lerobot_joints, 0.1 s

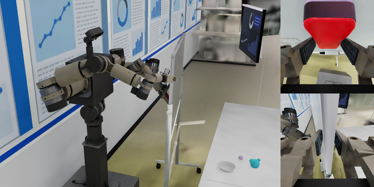R joints 21 100 79 43 92 78 -108, 532 -12 506, 12 96 -27, 99 -13 -2, 22. L joints -7 102 148 85 129 125 -85, 476 151 299, 60 8 -80, 14 -99 0, 50. Camera 935 -1682 1036, -32 88 -34, 94 34 0
{"right_j1.pos": 21.4, "right_j2.pos": 99.7, "right_j3.pos": 79.3, "right_j4.pos": 43.1, "right_j5.pos": 92.3, "right_j6.pos": 78.1, "right_j7.pos": -107.6, "right_grip.pos": 28, "left_j1.pos": -7.0, "left_j2.pos": 102.2, "left_j3.pos": 148.1, "left_j4.pos": 85.5, "left_j5.pos": 128.7, "left_j6.pos": 125.4, "left_j7.pos": -84.5, "left_grip.pos": 66}

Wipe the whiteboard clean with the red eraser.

{"right_j1.pos": 21.4, "right_j2.pos": 99.7, "right_j3.pos": 79.3, "right_j4.pos": 43.1, "right_j5.pos": 92.3, "right_j6.pos": 78.1, "right_j7.pos": -107.6, "right_grip.pos": 20, "left_j1.pos": -6.1, "left_j2.pos": 100.0, "left_j3.pos": 147.1, "left_j4.pos": 88.3, "left_j5.pos": 128.5, "left_j6.pos": 126.7, "left_j7.pos": -84.1, "left_grip.pos": 60}
